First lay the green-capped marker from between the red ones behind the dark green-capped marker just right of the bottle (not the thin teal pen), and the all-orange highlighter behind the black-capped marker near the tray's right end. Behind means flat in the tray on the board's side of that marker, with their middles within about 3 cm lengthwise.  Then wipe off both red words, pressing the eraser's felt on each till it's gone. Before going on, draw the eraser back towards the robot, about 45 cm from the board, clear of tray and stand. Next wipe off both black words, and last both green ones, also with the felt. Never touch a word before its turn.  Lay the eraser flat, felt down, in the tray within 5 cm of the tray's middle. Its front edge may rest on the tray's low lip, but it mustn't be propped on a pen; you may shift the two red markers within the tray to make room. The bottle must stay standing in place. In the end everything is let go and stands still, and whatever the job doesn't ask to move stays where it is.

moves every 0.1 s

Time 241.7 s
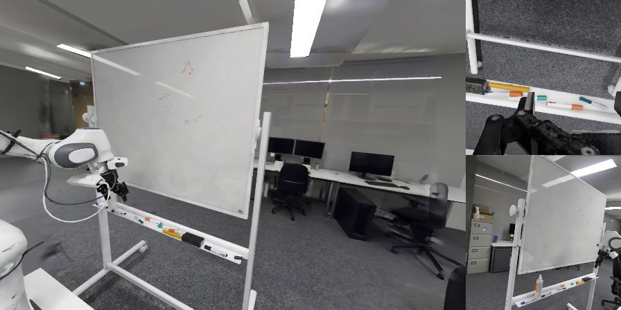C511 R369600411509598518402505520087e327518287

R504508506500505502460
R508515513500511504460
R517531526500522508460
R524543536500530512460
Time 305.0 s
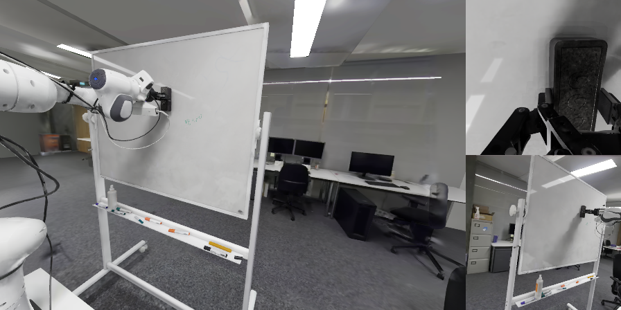C511 R402472470522500598402500522052e357507309

R509509496497499501490
R507509499497499501490
R507509501497500501490
R507509500497500501490
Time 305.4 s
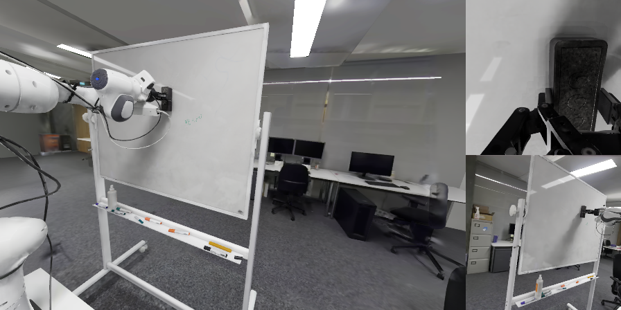C511 R404472469521500598402500521051e358508309

R507509500497500501490
R505509497497500501490
R504509493497500501490
R503510483497500501490
R503511472497500501490
R521525464497500501490
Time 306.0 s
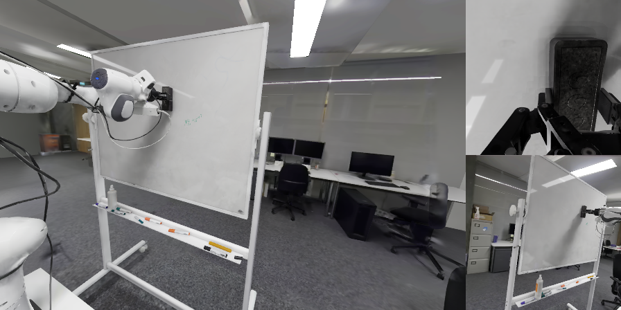C511 R405472468522500598402500522051e358508308

R535539457497499501490
R547553455497498501490
R549559456498497501490
R538555462499495501490
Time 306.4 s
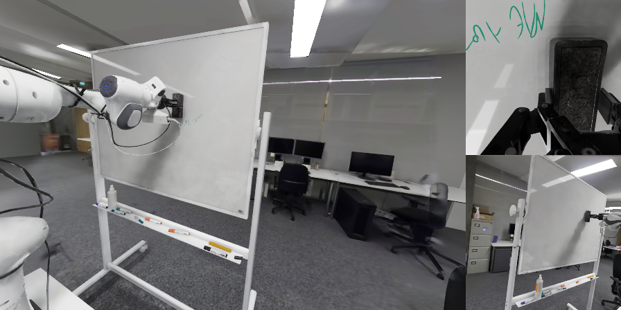C511 R425483458526503596404500526051e365512301

R526548468500494501490
R510535476501494500490
R500525482501494500490
R491516488501494500490
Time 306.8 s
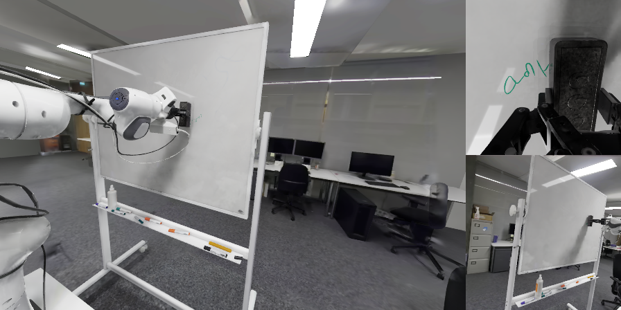C511 R435492452525504597403499525051e373518296

R486510491501495500490
R484508493501496500490
R484508494501496499490
R485508493501496499490
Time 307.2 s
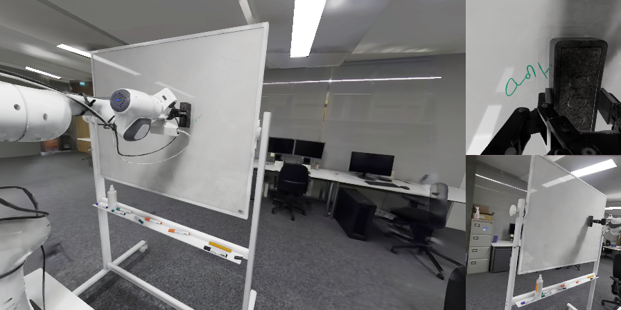C511 R434493452524503597403500524051e374519295

R485507493501496499490
R488506492501497500490
R491503493
R495501495
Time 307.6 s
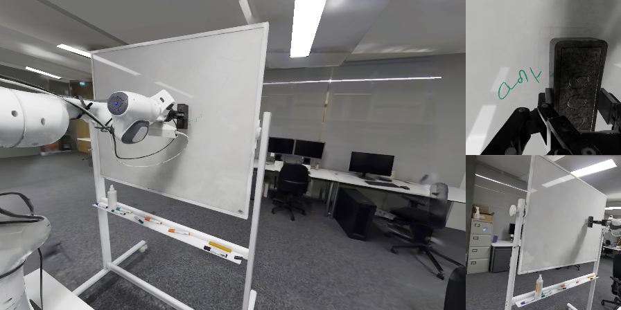C511 R432495451522503598402501522051e375521292

R497499497
R499498500
R500498501
R501499502
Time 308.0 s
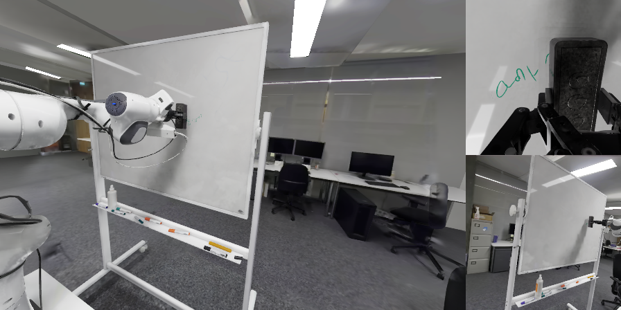C511 R431494450521502598402500521051e376522291

R502500502
R503500502
R503500502
R503500502
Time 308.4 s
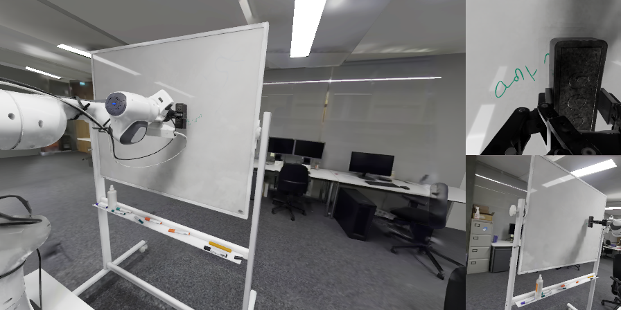C511 R430494450520502598402499521051e376522291

R503500501
R504500501
R504499500
R504499499
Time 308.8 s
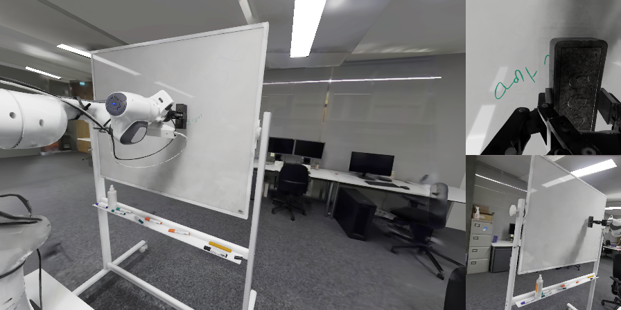C511 R430494451521502598402500521051e376521291

R503499499
R502499500
hold
hold
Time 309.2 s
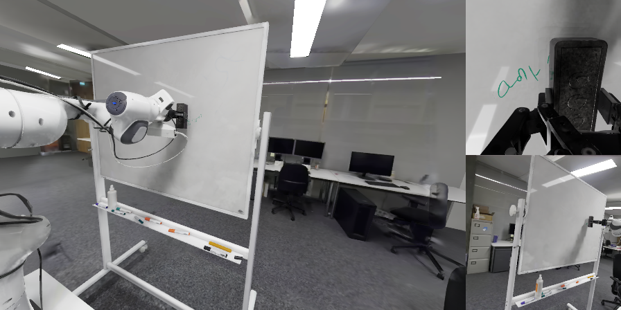C511 R431494451522503598402500522051e375521292

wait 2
R508506500500502500490
R517512500500505500490
R521513504501505500490
R520513510501505500490
R513509512501503500490
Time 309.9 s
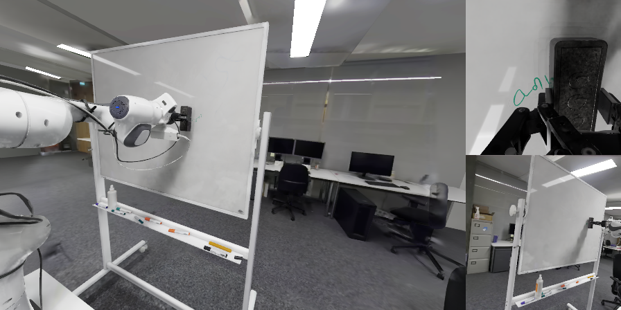C511 R437498451527503596404500527051e375520294

R507504514
R504499514
R504497512
R504497511
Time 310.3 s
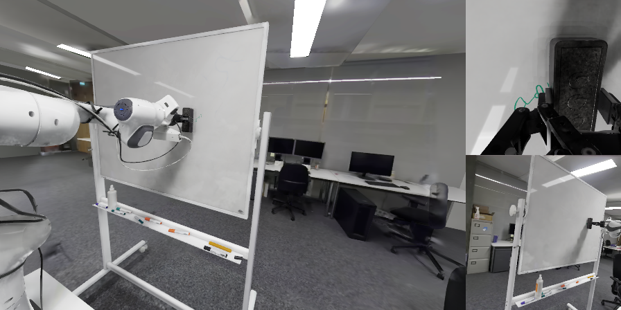C511 R438498454528503596404500528051e376518297

R504498510
R503498508
R502499506
R502498506
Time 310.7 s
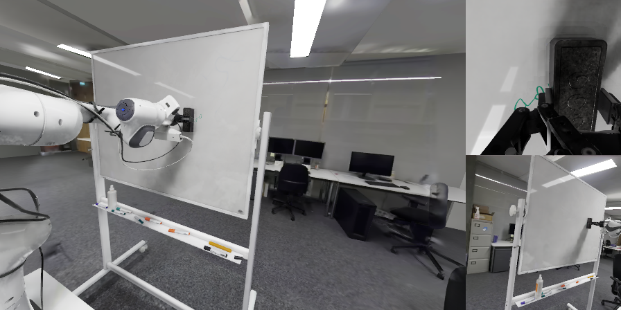C511 R438498455528503596404500528051e377518298

R501498505
R501498505
R501499505
R501499505
R501499505
R501499505
R501499505
R501499505
R501499505
R501499504
R501499504
R501499504
R501499501
R501499498
R505499496
R510499494
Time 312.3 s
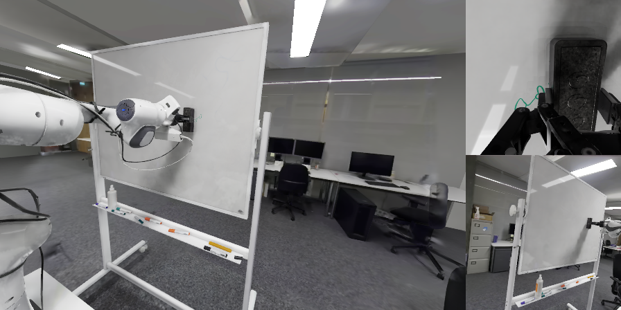C511 R439498455528503596404500528051e377518298

R514499492
R516500492
R515500493
R514501493
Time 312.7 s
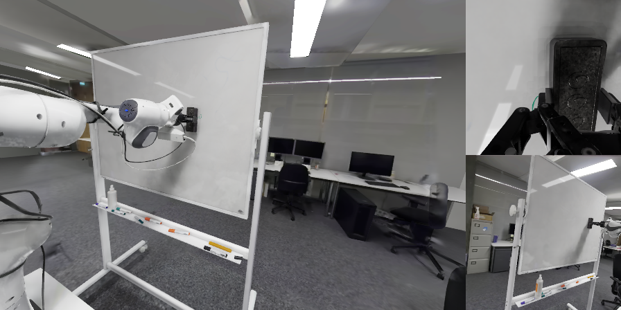C511 R444498453530502595405498530051e378519298

R513501493499497499490
R513502493499497499490
R513502493499497498490
R512502494499496498490
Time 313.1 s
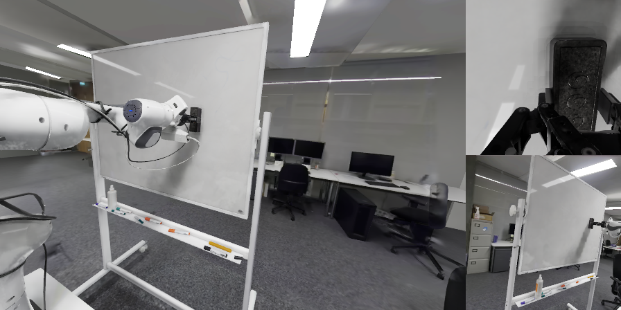C511 R449497451531501595405498531051e380521297

R508502497499496498490
R505502500499496498490
R502502503499496498490
R502503505498497498490
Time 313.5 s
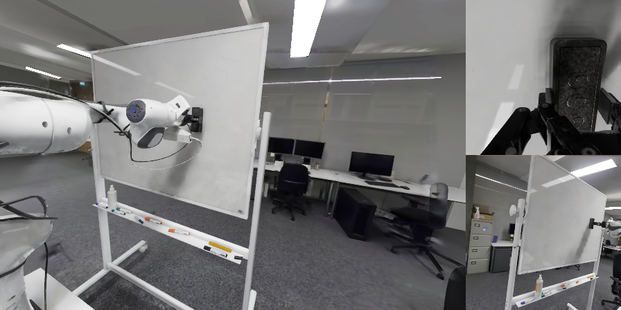C511 R451497450530501596404498530051e382522297

R502503505498497498490
R501503505498497498490
R500503501498498498490
R499503497498498498490
R496505487498498498490
R493506477498498499490
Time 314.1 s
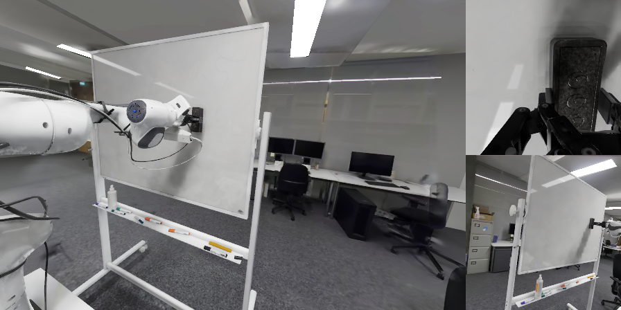C511 R452497450529501596404498529051e382522296

R480527470496501503490
R465547465495503507490
R452569468493505510490
R446581472493507512490
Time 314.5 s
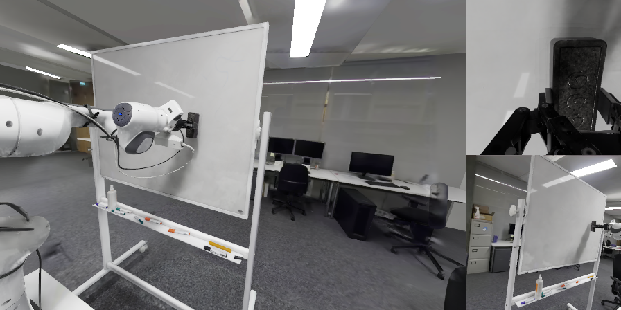C511 R447505444532506595406495532051e375522290

R446589481492512517490
R449594489490516522490
R454597498487520525490
R461599504485522526490
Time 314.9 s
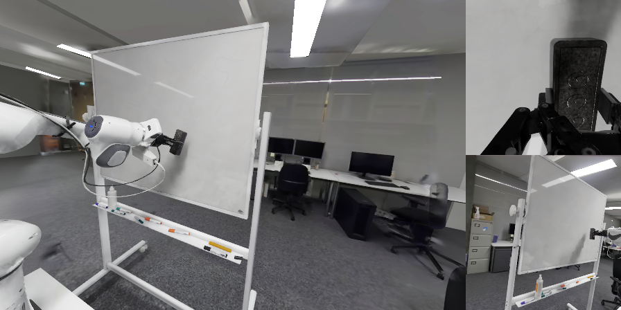C511 R429530441540523589414477545051e351514292

R467600507485523527490
R470600508485523527490
R470598506485523528490
R470595504486522528490
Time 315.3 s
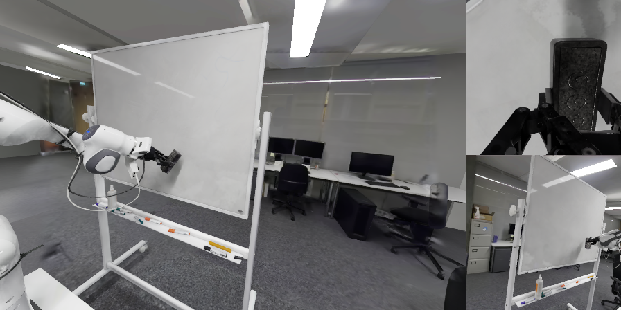C511 R417558447548547574434464566051e328507311

R469592502486522527490
R469590501486522527490
R469588500486523526490
R469586501486523526490
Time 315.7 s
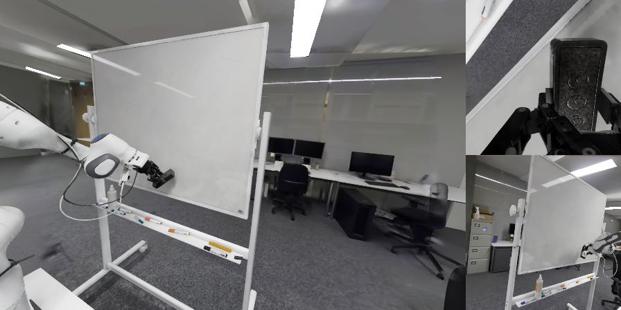C511 R405585451544569557460458582051e316508327

R470584504486523526490
R471584506486522527490
R472584508486522527490
R472585509485522527490
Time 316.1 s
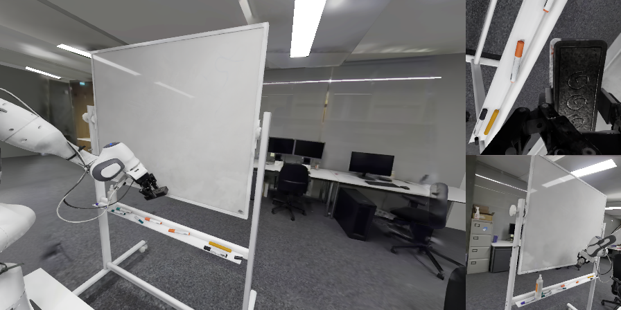C511 R394606453535584541486461591051e315508338

R473587511485522528490
R479579507486519524490
R484561508490515521490
R491536506494510516490
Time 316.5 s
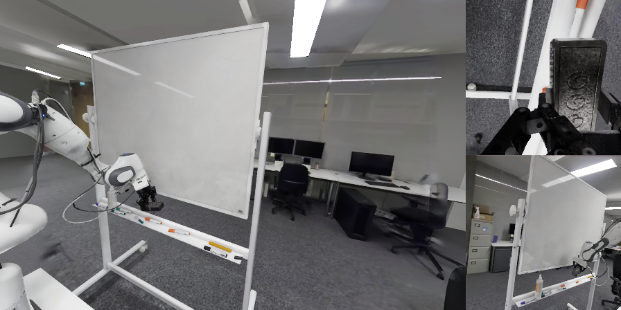C511 R385631457520595523513474596051e332507354

R495522507497508512490e529502518
R495525504496506510490e500509526
R495529498494505506490
R492553497490506507490
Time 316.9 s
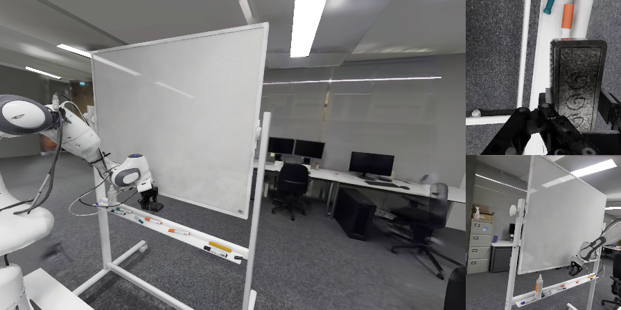C511 R382634463508596525522473594051e339508358

R495564496488505505490
R499573498488504503490
R505567497488503500490
R508558495489502499490
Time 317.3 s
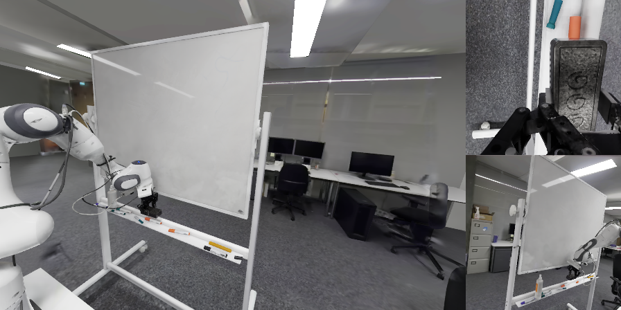C511 R378646466504598521527478594051e333513370

R509543493491501500490
R508531491493500500490
R508523489494500501490
R506519487495500502490
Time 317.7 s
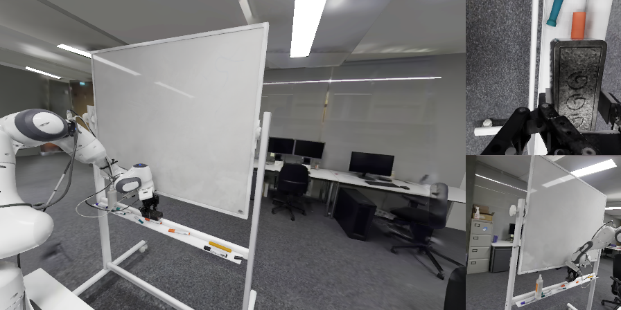C511 R379650467506598519528480594051e330517375

R505519486495500502490
R505519485494500502490
R505517487495500501490
R504513492497500500490
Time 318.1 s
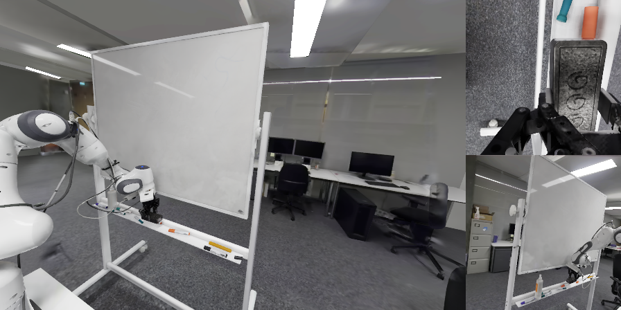C511 R380654464504599515528484595051e330518377

R502507497
R500503500
hold
R499497502
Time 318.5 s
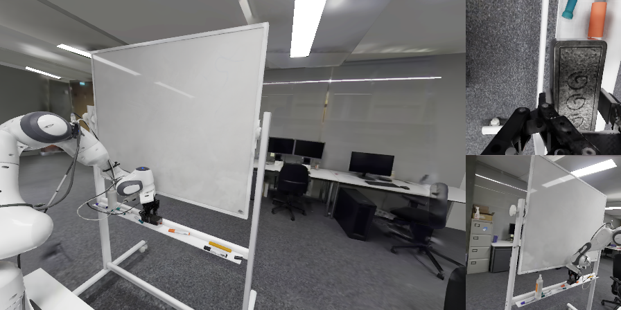C511 R381656463505599514528485595051e329519378

R500497501
R500498500
R500498499
R500498499
R500498499
R500498499
R500498499
R500506499497500501490
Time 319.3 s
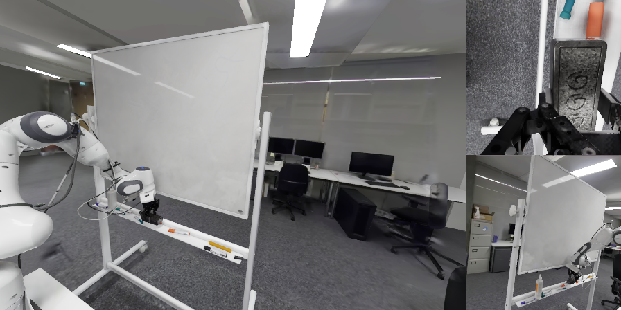C511 R381656464504599514528485595051e329519378

R500513500495500501490
R500514500495500501490
R502518502495500500490
R502520503496500500490
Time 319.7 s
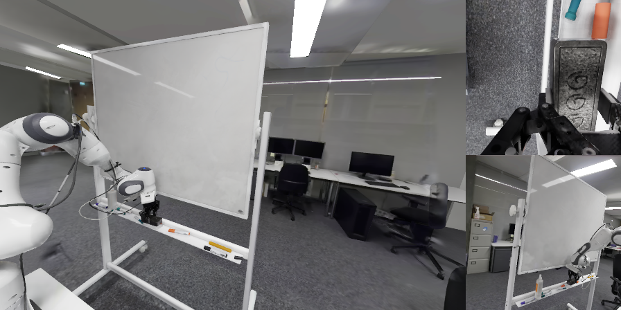C511 R380658463503599511528489595051e329520380

R502521504496500500490
R502517504
R502516504
R502515504
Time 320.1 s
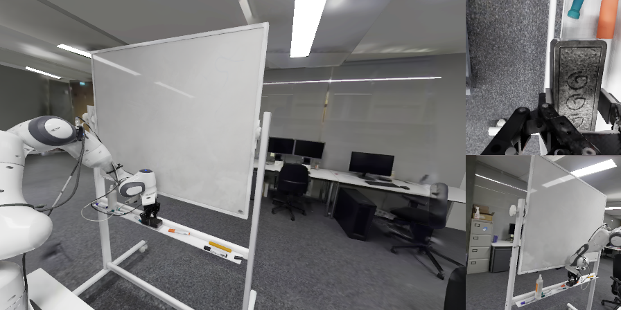C511 R381661463502600509529491595051e329523383

R501515504
R501513503
R502512503
R502511503
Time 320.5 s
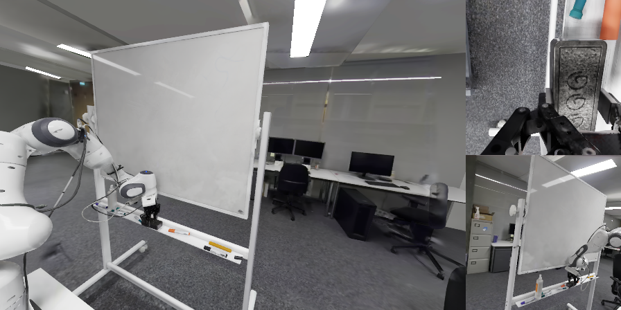C511 R380663463502600508529491595051e329524384

R502509503
R502508503
R501507504
R501506504
R501506503
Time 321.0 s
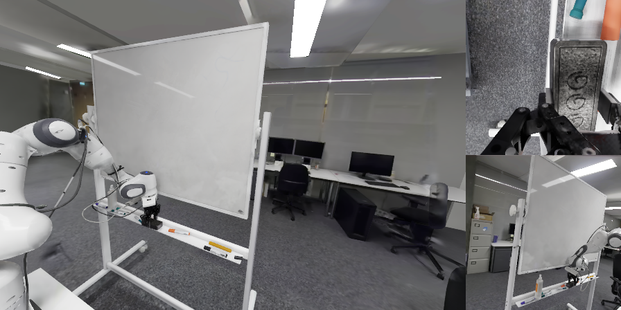C511 R380664464502600508529491595051e329525385

R502506503
R502506502
R502504502
R501502501
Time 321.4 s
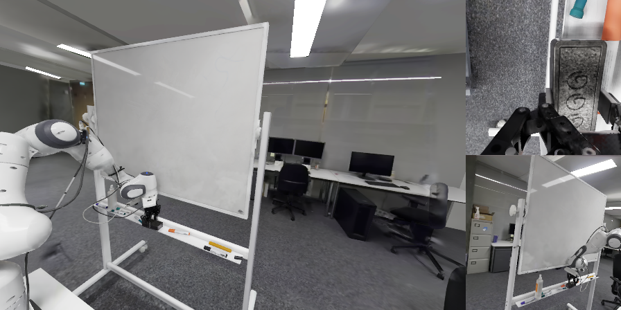C511 R381666464502600508528492596051e328526386

hold
hold
R501500500500500499515
R500500500500500500515
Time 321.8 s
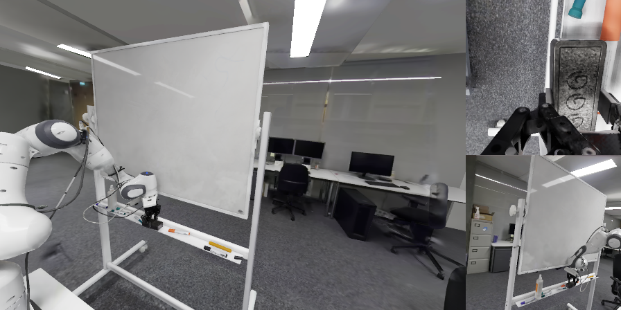C511 R381666464502600508528492596054e328526386

R500500500500500500515
R500500500500500500509
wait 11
R499488498
R498477496
